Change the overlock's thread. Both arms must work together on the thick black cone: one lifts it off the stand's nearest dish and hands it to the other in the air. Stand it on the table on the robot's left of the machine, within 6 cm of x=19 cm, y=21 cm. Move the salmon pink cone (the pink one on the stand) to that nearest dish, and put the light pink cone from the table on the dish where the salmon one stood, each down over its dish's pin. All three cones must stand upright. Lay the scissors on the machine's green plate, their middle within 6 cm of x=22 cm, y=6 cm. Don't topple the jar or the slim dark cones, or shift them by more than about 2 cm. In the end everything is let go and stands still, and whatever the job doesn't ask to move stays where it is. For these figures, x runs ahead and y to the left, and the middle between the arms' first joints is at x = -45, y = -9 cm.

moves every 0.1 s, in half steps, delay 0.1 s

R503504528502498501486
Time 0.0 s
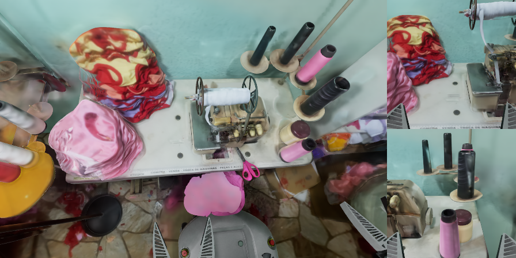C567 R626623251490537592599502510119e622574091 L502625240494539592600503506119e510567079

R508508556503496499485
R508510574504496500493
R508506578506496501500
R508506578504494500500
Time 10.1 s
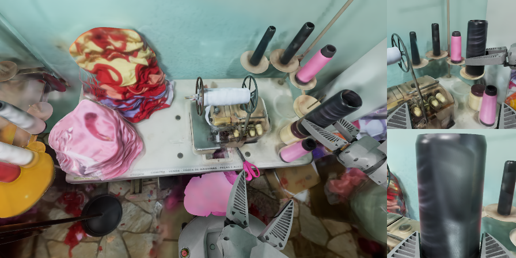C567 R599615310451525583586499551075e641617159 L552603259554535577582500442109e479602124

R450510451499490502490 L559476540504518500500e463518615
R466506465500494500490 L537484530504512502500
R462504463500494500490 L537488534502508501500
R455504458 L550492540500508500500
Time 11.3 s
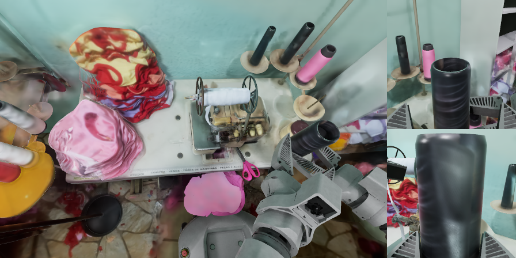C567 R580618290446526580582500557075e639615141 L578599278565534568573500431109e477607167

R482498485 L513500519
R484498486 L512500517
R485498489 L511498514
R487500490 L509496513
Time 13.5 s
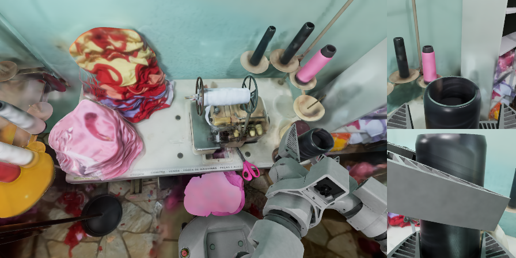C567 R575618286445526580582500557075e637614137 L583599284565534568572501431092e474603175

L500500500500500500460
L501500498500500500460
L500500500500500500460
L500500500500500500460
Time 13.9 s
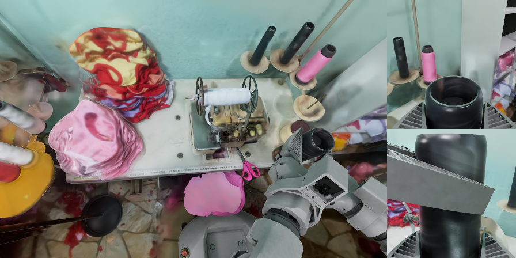C567 R575618286445526580582499557075e637614137 L583599284565534568572501431071e473603175

hold
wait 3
R500500500500500500525
R500500500500500500525
R500500500500500500524
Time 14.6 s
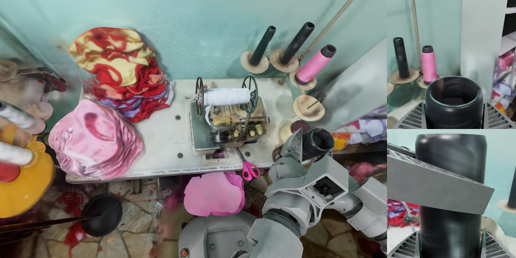C567 R575618286445526580582499557094e637614137 L583599284565534568572501431071e473603175

R500500500500500500505
hold
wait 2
R512494483
R524490467
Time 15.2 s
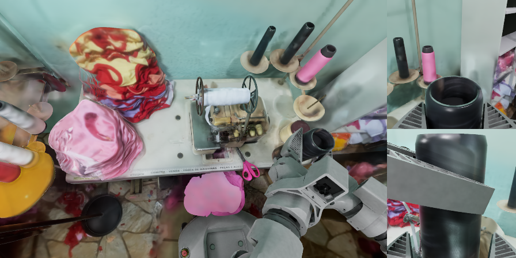C567 R575617285445525580582500557098e638613135 L583599284565534568572501431071e473603175

R538488454
R544486445 Le483486503
R536492455 Le478482505
R545498483498504499500 L475506502502496501490
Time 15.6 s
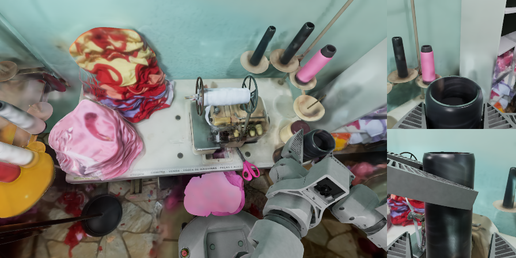C567 R583614276445525580582499557098e640609127 L583599284565534568572501431071e472602174

R565496507500508500500 L454514499500492500490
R556496512500508500500 L456516495500492500490
R547500521500506500500 L453520492500492500490
R550502531500508500500 L438520492500490500490
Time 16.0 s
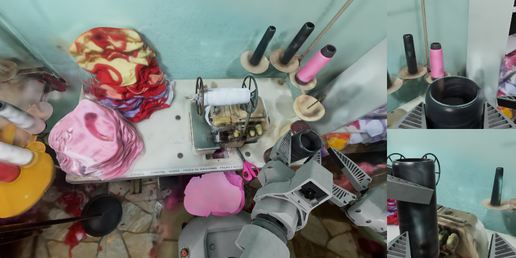C567 R593613278449525582585500553098e641608125 L574602284561533572576502435071e468600167

R555502538498510499500 L430526490497488501490
R537502525498506499500 L458520492498494499490
R535502529500506500500 L459520493500494500490e479480455
R542504539500506500500 L441520495500490500490
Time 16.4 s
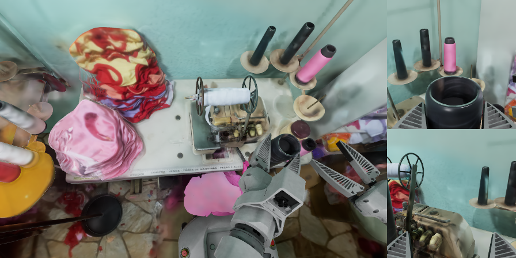C567 R600613284453525584587500549098e640610130 L563605283557533575580502439071e464598156

R549500546500508500500 L432528491498488499490
R534500531 L458518490498492499490
R532500532500504500500 L458520492498492499490
R537502543498506499500 L443516496500490500490
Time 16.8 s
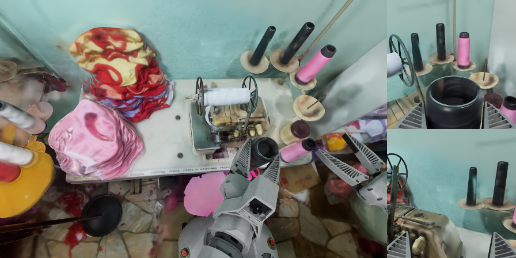C567 R607613290456525586589500546098e641613136 L551609282551534579584502445071e462595146

R542500552498508499500 L431524493500488500490
R530496536 L458520492498492499490
R531498538 L458520492499492497490
R535500549500506500500 L443516496501490498490
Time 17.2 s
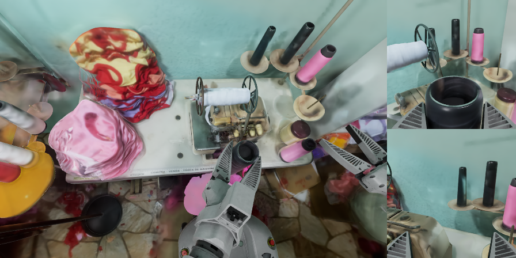C567 R612613298458525587590500543098e641615144 L540612281546534582587502450071e461592137

R537498559501506498500 L430524495499488497490
R524498539 L456518495499492497490
R524498539500504500500 L456516495499492497490
R529500548500506500500 L442514498501490498490
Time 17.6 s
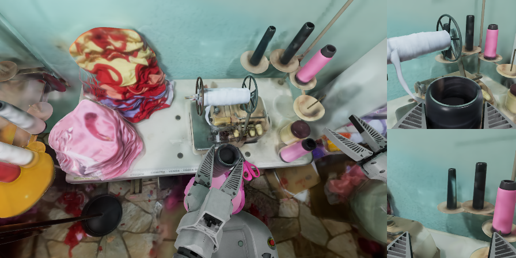C567 R617613307461525589591500541098e642616152 L529616280541534585590502456071e462590129

R532500556 L429520496500486500490
R522500539 L455514497499490497490
R521498540498504499500 L456514500499492497490
R526498549 L440514501501490498490
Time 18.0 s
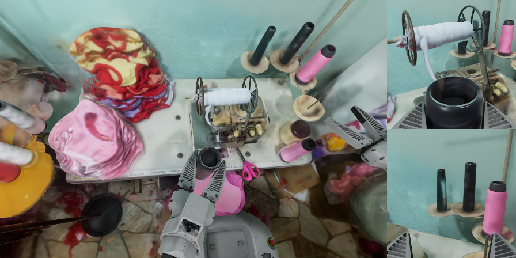C567 R622613315463525589592500538098e643617160 L518620279535534587593502462071e463588123

R531498558500506500500 L429520501501486498490
R520498538 L455512502501490498490
R520494538 L457514511501490498490
R528496550501504498500 L444516523503488499490
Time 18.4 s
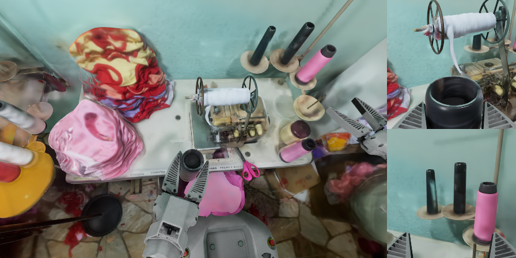C567 R626613324465525590593501536098e643617169 L508625279529535589595502469071e465588120

R531494558501506498500 L431522526503486499490
R521492540 L458510520503492499490
R523492541 L467512529501492498490
R525496551501504498500 L462520544503490497490e505526533
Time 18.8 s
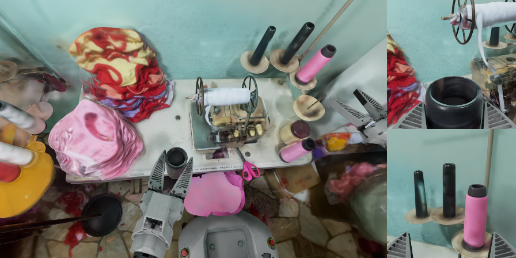C567 R631613332467526591594501533098e644616176 L498630283523535591597502475071e466590122

R527496561501506498500 L449524554503488499490e506530540
R519492541 L467508540503492497490
R516494542 L475506546503492499490
R515500553501504498500 L476518557503490499490
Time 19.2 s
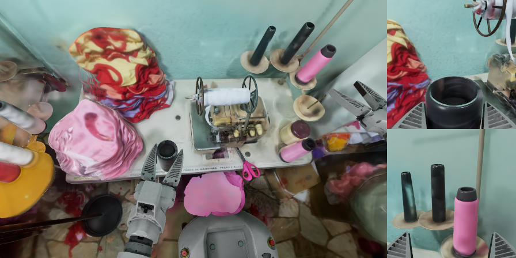C567 R634614341470526592595500531098e644614184 L491636291518535592598501480071e467595128

R518500563 L469520569503490499490
R513494543 L477506551503492499490
R509496544 L476504553504492500490
R502504554502502501500 L478516563503492499490
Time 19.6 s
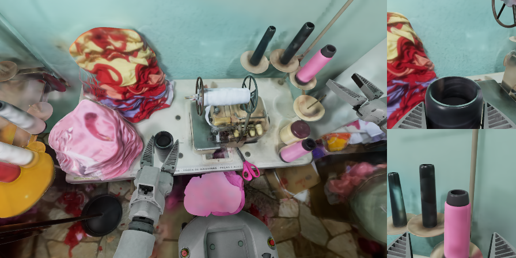C567 R635615350471526592595500530098e643612192 L488641300513535593599502485071e468599137

R502504564 L471518573503490499490
R502498545 L476500553504492500490
R497500545 L478508549504492500490
R491508553 L477526555504492500490
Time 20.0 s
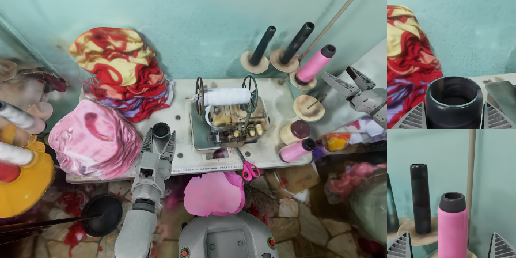C567 R635617360472526592596500529098e641609200 L484647310509535593599502489071e469602146

R488508560 L475532561503492497490
R495498540 L479508541503494497490
R494498537 L486506522
R493504541 L491516511
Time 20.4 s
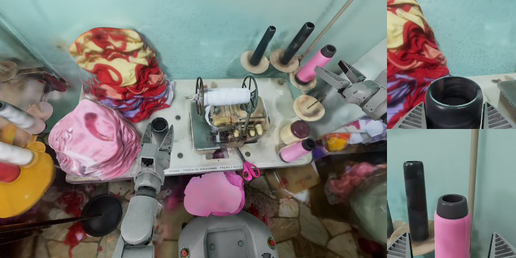C567 R632619368471526592596500530098e638605207 L482653317507535593600501492071e471604153

R492504542 L492522507
R496500538 L492514507
R498498528 L490506507
R499498522 L490500507
